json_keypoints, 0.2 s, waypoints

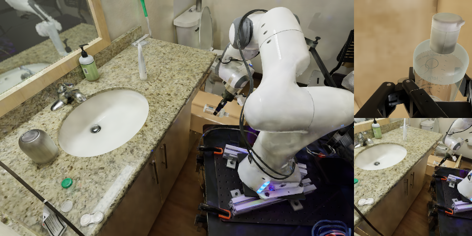R 543 72 -281, -18 42 -89, -85 39 36, 58. Camera -356 276 608, 68 4 -73, 6 -100 0
{"arm": {"points": [564.2, 20.7, -174.4, 575.7, 56.4, -294.8, 509.9, 86.7, -267.0]}}

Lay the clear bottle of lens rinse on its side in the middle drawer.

{"arm": {"points": [569.1, 27.4, -232.2, 566.0, 73.0, -344.8, 533.1, 87.0, -331.8]}}
